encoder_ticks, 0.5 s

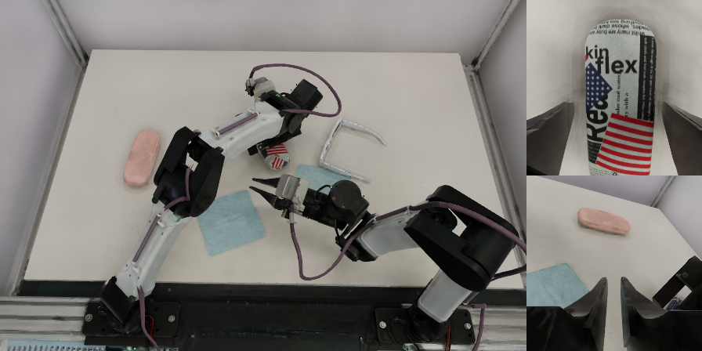R joints 48 96 26 74 -24 -22, 245 49 153, 32 94 8, 85 -32 41, 12. L joints -41 138 118 -50 -37 -60, 446 34 32, 54 34 -77, 50 -87 -3, 85. Camera -176 17 938, 49 2 -87, 3 -100 -1
2591,3139,2348,2888,1778,1802,12,1584,3620,3385,1483,1625,1367,85

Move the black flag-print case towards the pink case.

2591,3139,2348,2888,1778,1802,12,1584,3621,3385,1483,1625,1367,67
